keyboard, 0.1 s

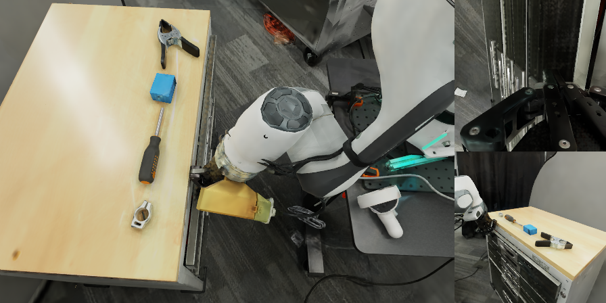R -39 636 227, -35 94 2, -93 -35 6, 0. Camera 559, 1 89 45, 100 -1 0

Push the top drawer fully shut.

> a3
